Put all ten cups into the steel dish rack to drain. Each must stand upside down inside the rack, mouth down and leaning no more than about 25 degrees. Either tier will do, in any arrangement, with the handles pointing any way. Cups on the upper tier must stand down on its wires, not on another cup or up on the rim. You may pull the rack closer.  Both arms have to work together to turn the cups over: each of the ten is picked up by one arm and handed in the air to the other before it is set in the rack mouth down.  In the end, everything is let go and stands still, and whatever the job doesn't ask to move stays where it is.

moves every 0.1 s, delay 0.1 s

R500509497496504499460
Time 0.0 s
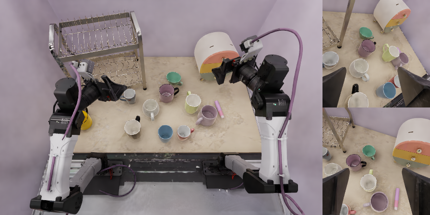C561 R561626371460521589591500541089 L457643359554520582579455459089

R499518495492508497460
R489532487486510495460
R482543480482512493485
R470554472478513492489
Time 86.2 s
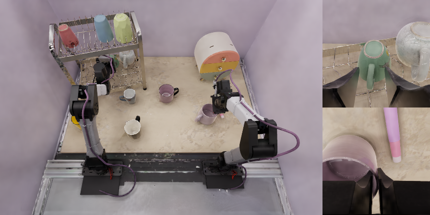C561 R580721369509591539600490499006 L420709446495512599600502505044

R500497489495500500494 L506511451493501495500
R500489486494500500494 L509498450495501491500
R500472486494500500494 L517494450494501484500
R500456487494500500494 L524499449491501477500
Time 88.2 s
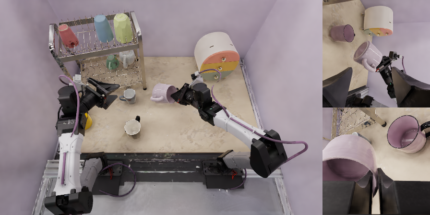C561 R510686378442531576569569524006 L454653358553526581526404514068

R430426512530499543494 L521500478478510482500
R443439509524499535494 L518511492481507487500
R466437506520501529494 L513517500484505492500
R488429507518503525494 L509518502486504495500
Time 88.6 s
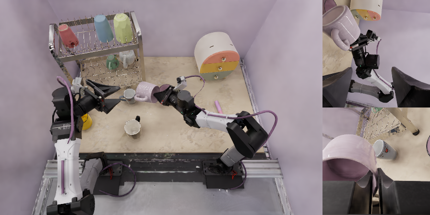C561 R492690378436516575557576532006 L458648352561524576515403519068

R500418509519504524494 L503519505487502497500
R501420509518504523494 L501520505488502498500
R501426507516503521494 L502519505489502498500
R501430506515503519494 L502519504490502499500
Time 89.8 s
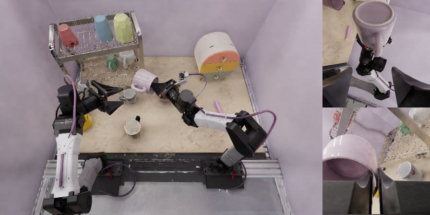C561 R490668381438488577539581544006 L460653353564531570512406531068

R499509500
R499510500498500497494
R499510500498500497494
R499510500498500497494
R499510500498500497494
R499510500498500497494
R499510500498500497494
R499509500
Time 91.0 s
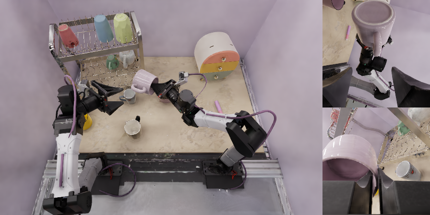C561 R490670381438490577541580543006 L460653353564531570512406531068

R500502500
hold
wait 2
L503497507499497502500
L505494514497494503500
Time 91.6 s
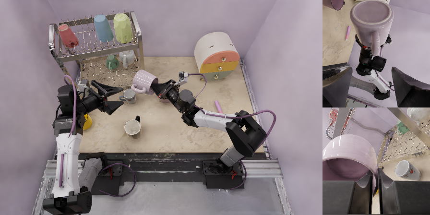C561 R490670381437491578541580543006 L460653353564531571512406531068

L516493526496493505500
L524490536497492505500
L528498540497493505500
L527505541498493504500
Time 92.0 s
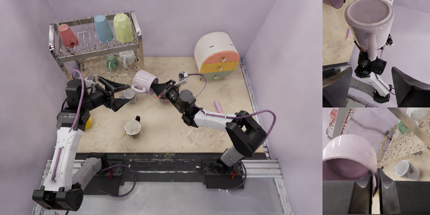C561 R490671381437491578541580543006 L469654359564538567516408536068

L519507532499493503500
L513503523500495502500
L505495514503496501500
L501492510503496500500
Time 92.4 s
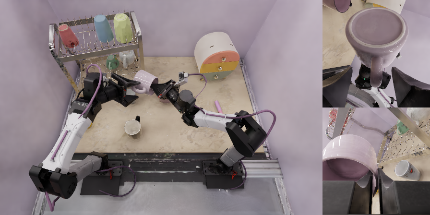C561 R490671381437491578541580543006 L475660366561544566518411543068

L499491507503497500500
L500491505503497500500
L500492504503498501500
L500492504503498501500
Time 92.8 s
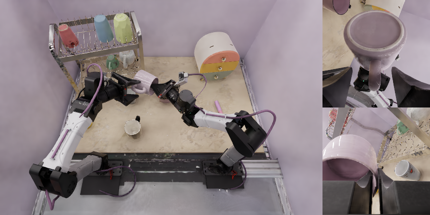C561 R490671381437491578541580543006 L475660367561543567517411542068

L499492504
L499492503
L500494502
L500497501
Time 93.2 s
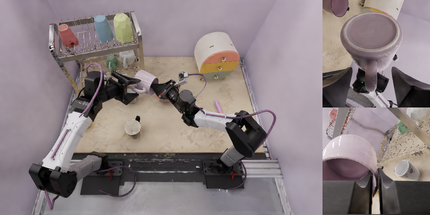C561 R490671381437491578541580543006 L475658368559542569517410541068

hold
hold
hold
L500500499500500500460
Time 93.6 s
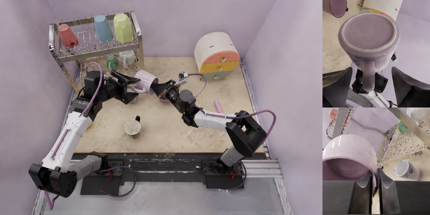C561 R490671381437491578541580543006 L475658368559542569517410540068

L500500499500500500460
L500500499500500500460
L500500499500500500470
L500500499500500500475
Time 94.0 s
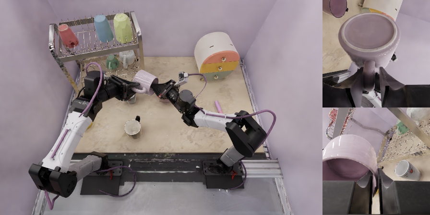C561 R490670381438490578541581543006 L475658368559542569518410540017

R499502500 L500500500499500500483
R499502499 L500500500499500499483
R499502499 L500500500499500499483
R499502499500499499530
R499502500500499499530
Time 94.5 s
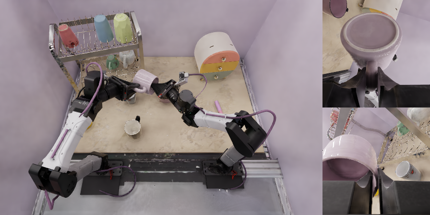C561 R490670381438490578540581543009 L475658368559542569518410540016

R505504495500499499526 L500500499
R511512490497499496500 L501493500504502499490
R525516478496499495500 L494493504508503503490
R538516469496498495500 L488493508512504505490
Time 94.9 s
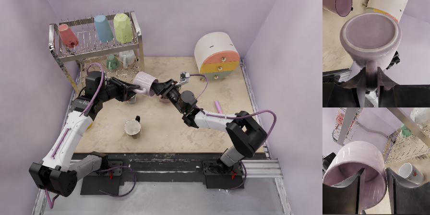C561 R492668378438487577538581545036 L475660367559546567518412544016

R541519470495498492500 L479498515520504514490
R537524477493497489500 L472502521527504521490
R523536489490494479500 L470508523533505529490
R513550497487491470500 L469514525537505534490
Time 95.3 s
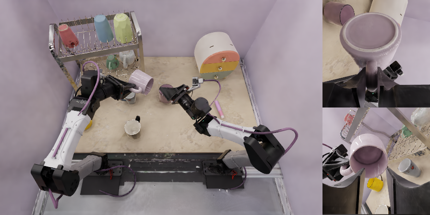C561 R505664371437484576538579548036 L467662371553543573532410530016

R507561505485488459500 L470517523539504538490
R504562509484485452500 L471513522541503539490
R503558512484483448500 L472506521544503540490
R503563514482483445500 L472498522547503539490
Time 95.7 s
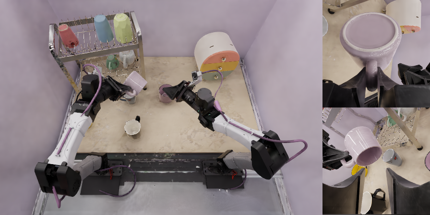C561 R507668375431504572554569548036 L461672375545542579558419509016

R504571513480483444500 L471495526548502540490
R507573510479483443500 L471493530548501540490
R510569509480483444500 L472494535546500540490
R511562508481484446500 L473494540545500540490
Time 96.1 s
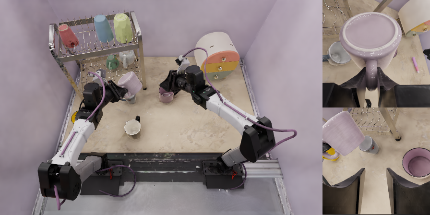C561 R502676387433544560574540554036 L454681380538528588584450480016

R512556506484485452500 L476495550539499537490
R513553503485488456500 L478496557533498534490
R513550496486489462500 L483495562526498528490
R513546495487491467500 L486493565521497523490
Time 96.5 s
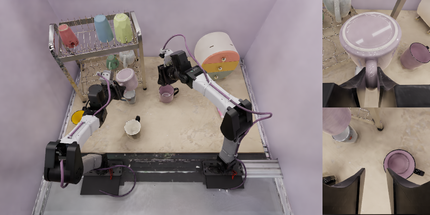C561 R500683396444565552578519560036 L450690392535522591593479470016

R512546494488492471500 L490484564518498517490
R511545497490493473500 L493475563518498513490
R510547494490495477500 L497473558517499509490
R510549491490496481500 L500478553514499506490
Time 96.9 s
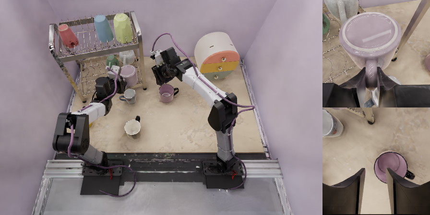C561 R497691401456577547576504565036 L449699410532526591595495469016

R514541485490498485500 L501485543511499504490
R515529484491499488500 L501490534509499503490
R515522483491499490500 L499484522509499502490
R514522483491499491500 L499476516511500502490
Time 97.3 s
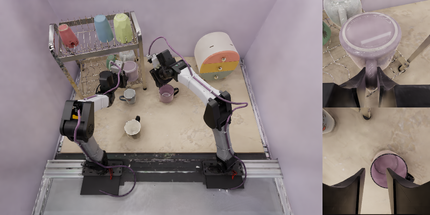C561 R498696401460580545575501566036 L450705419531529591595495469016

R513521482491499491500 L499469513512500502490
R513521482491499491500 L499467513513500502490
R513522483491499491500 L499468512512500501490
R513521483491499492500 L499470511512500501490
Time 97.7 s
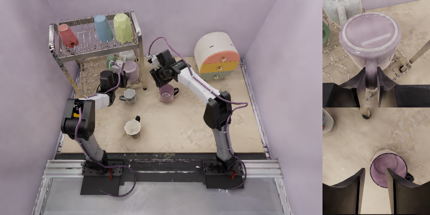C561 R498697401461581544575500566036 L450704420531528591595496469016

R511517485492499493500 L499472510511499501490
R508513489494499495500 L499476508510499501490
R505508493496500497500 L498483505507499501490
R502504496 L499490502504499500490
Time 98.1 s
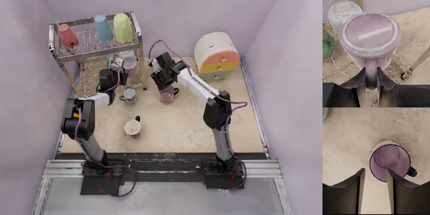C561 R501701397465585539574500567036 L449698422531521593595500469016

L499495500
L499498499
L500499498
R499499502
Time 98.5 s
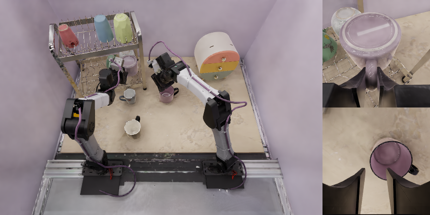C561 R501702397466586538574500567036 L449697423531519593595501469016

R499499502
R499499501 L501499498
R499499501 L501499498
R499499501
R499499502
R499499502
R499499501 L500502498
R499499501 L500503499
R499499501 L500504499
